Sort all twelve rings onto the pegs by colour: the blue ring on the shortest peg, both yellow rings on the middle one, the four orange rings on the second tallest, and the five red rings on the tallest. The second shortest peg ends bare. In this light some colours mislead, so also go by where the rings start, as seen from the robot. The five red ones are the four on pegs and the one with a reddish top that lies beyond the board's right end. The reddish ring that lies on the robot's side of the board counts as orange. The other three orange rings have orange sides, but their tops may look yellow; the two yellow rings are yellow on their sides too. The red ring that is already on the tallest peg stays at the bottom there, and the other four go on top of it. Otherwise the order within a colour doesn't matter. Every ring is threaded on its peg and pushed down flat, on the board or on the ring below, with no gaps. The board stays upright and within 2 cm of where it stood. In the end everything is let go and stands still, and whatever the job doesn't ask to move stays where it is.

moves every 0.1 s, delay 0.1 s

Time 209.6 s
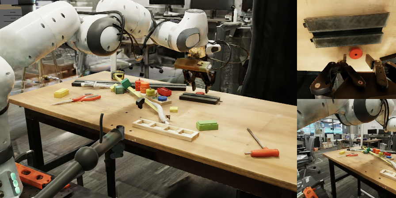C518 R555607608514596524414500551051e457535511

R500506501
R500504501
R500502501
hold
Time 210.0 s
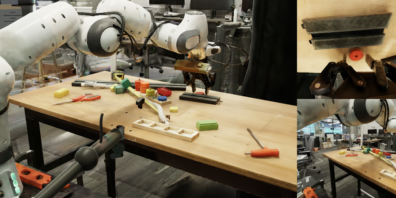C518 R555608608514596524414500552051e457535511

hold
hold
R500502501
R500503501
R500502501500500500462
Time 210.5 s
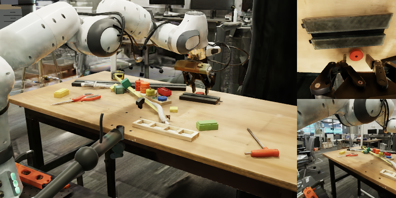C518 R555609608514596524414500551051e457535511

R500501501500500500462
R500500501500500500465
R500499501500500499474
R500499501500500499477
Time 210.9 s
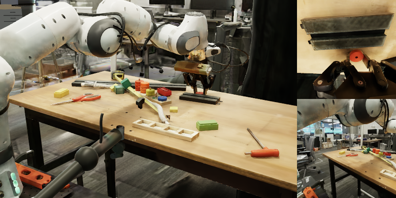C518 R555609608514596524414500551036e457536511

R500499501500500500477
R499500500500500500477
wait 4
R499490498
R499480497
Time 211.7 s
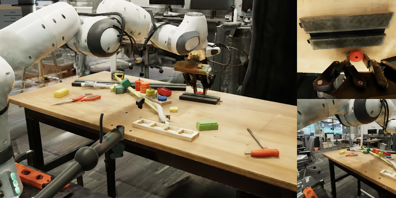C518 R555609608514596525414500551036e457535511

R497464497498494500490
R494451497497488501490
R485445497496482502490
R479444498496479502490
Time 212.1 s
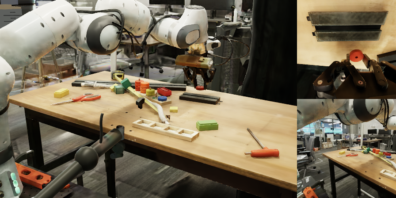C518 R555601609514596525410501544036e457533511

R468457500497478502490
R459470499497478502490
R463484496497483503490
R457492494496483503490
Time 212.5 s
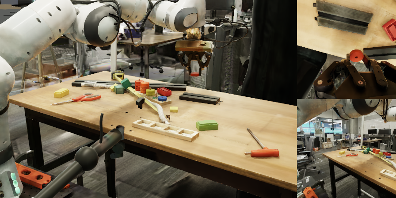C518 R548589611509596526403502524036e455526510

R453496494497482503490
R457498495497484502490
R454497496498483501490
R451496496498482501490
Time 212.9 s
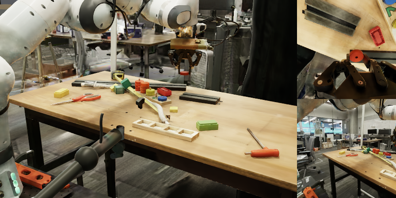C518 R537588612502597525400501507036e451517508

R457495495499484501490
R454495495499483501490
R453495495499482500490
R458495495500484500490
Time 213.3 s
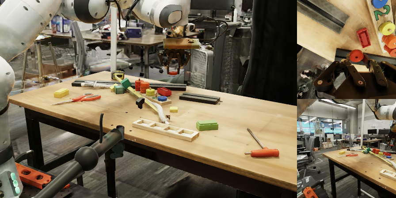C518 R524588613497597525401500490036e448509507

R456495496500483500490
R453494496500482500490
R459494496501485501490
R457494497501484501490
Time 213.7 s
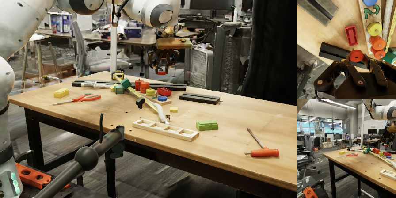C518 R510588615492597524404499471036e444503505

R458494496502483500490
R463494496502485500490
R466495496502486500490
R470495495502488501490
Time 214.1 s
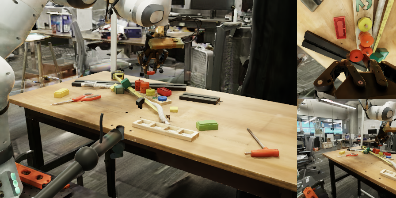C518 R501589615489597524409500458036e442499503

R474495495501490501490
R480495495501492501490
R485497496501493500490
R488499496502494500490
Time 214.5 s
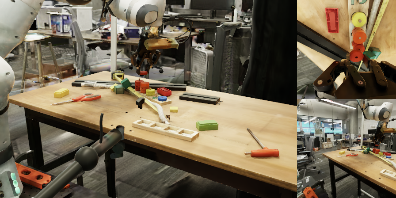C518 R493589616485596523414499449036e440497502

R490501496502495500490
R491501496502496500490
R493502496501497500490
R495502497
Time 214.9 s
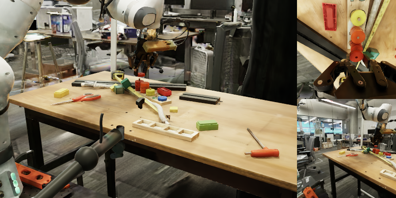C518 R491591615485596523417500445036e440496502

R496500497
R498498498
R498496498
R499495498
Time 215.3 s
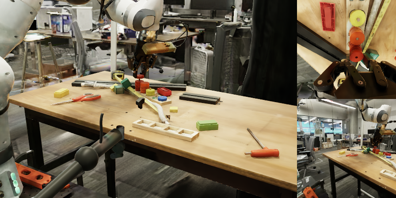C518 R490593615484596523417500444036e440496502

R499494499
R499494499
R499495498
R499496498
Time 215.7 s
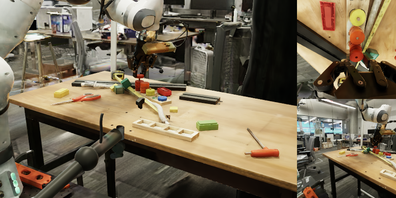C518 R490592615484596523417500444036e440496502

R499498498
R499499498
hold
hold
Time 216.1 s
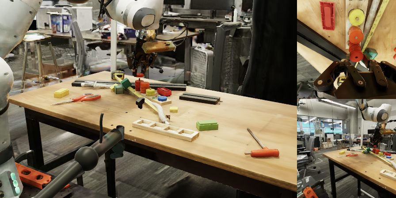C518 R490591615484596524418500443036e440496501

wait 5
R501504500
R501507500
R501508500
R501507501
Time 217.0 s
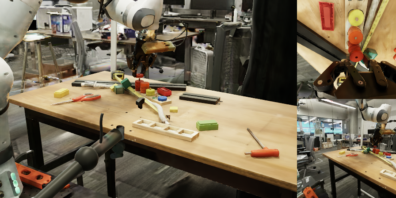C518 R490592614484596524417500443036e440495501

R502506501
R502505502
R502505502
R502505502
R502505502
R502505502
R502505502
R502505502
R502505502
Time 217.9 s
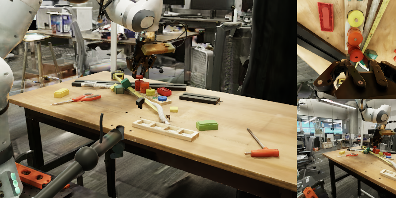C518 R489593614484596523418500443036e440495501

R502504502
R502504502
R502506502
R502507502
R502508502
R501509501
R501510501
R501510501
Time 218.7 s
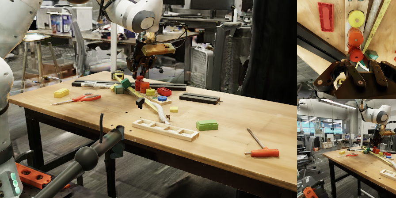C518 R490594614484596524418501443036e440496501

R501509500
R501503500
R501502500
R501502500
